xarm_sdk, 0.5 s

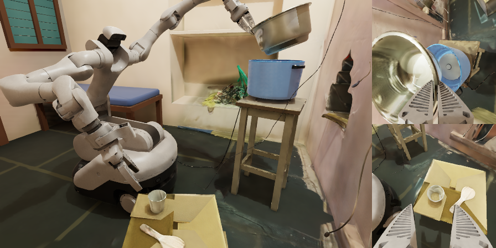R 408 -460 459, 38 29 -88, 60 -80 0, 104. L 732 299 1002, 67 -5 -74, -74 7 -67, 9. Camera 790 -981 899, -32 88 -34, 94 34 0
right.set_servo_cartesian([408.1, -460.4, 459.3, -179.8, -28.2, 36.9])
right.set_gripper_position(737)
left.set_servo_cartesian([732.1, 298.5, 1002.3, -137.9, 0.6, -95.1])
left.set_gripper_position(63)

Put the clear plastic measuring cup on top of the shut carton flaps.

right.set_servo_cartesian([408.0, -460.4, 459.2, -179.9, -28.2, 36.9])
right.set_gripper_position(751)
left.set_servo_cartesian([722.1, 291.0, 976.9, -140.9, 0.0, -92.1])
left.set_gripper_position(0)
